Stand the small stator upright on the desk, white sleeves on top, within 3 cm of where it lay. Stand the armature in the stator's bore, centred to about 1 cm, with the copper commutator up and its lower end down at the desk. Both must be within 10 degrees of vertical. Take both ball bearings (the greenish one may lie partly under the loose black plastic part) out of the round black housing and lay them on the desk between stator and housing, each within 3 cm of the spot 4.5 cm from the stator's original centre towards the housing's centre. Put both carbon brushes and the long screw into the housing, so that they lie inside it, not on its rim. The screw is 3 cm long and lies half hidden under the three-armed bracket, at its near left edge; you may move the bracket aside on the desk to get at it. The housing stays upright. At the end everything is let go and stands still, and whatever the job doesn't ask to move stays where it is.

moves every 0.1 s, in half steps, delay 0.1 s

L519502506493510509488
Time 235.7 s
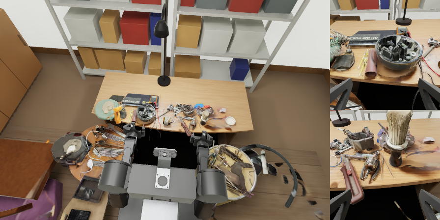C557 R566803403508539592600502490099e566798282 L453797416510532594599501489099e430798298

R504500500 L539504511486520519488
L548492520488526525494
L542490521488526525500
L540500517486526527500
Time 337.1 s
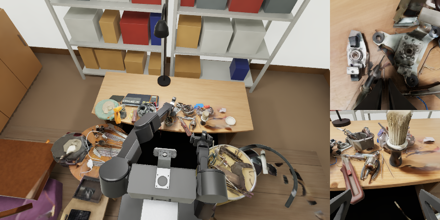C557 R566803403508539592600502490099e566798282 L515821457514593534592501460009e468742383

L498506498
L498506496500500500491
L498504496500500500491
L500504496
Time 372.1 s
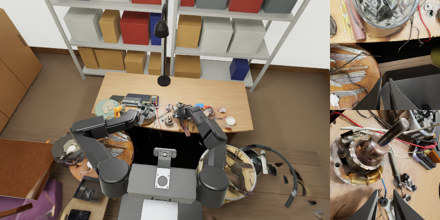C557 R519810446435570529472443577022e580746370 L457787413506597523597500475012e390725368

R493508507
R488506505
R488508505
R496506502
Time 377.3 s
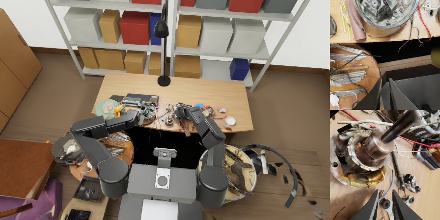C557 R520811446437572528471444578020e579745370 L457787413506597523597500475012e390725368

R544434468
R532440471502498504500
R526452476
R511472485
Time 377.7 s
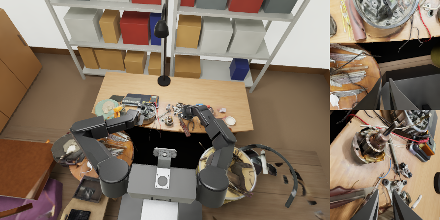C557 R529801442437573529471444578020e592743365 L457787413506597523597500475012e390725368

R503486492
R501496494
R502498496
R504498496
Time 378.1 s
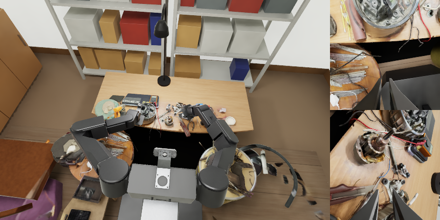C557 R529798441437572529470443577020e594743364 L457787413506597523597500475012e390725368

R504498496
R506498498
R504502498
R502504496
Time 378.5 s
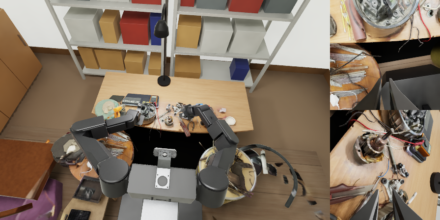C557 R530797441436571529472443577020e595743364 L457787413506597523597500475012e390725368

R500504496
hold
hold
hold
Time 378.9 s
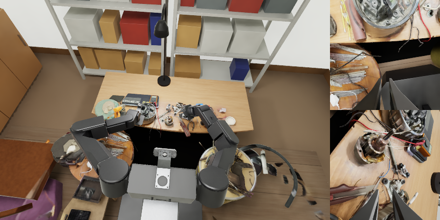C557 R530798440436571529472443577020e595743363 L457787413506597523597500475012e390725368

hold
hold
hold
hold
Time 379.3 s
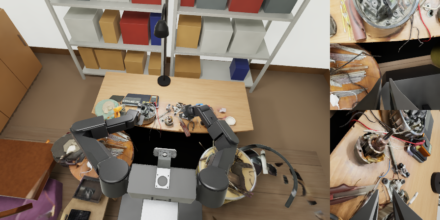C557 R530798440436571529472443577020e595743363 L457787413506597523597500475012e390725368

hold
hold
hold
hold
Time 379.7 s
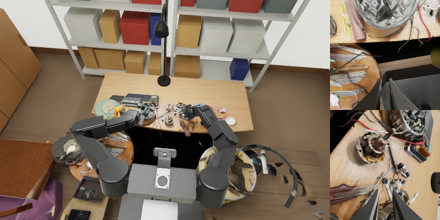C557 R530798440436571529472443577020e595743363 L457787413506597523597500475012e390725368

hold
hold
hold
hold
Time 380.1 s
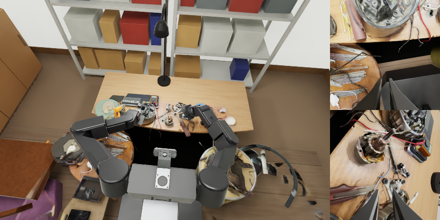C557 R530798440436571529472443577020e595743363 L457787413506597523597500475012e390725368

done
